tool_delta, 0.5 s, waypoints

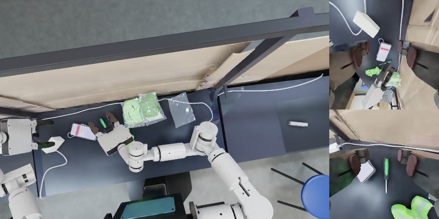R -378 1375 43, -56 66 50, 81 32 48, 101. L -612 1262 -34, 21 98 3, -5 -2 100, 102. Camera 1446, 0 100 8, 100 0 0

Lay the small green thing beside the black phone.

R507496472500500501500 L499500500500500500499
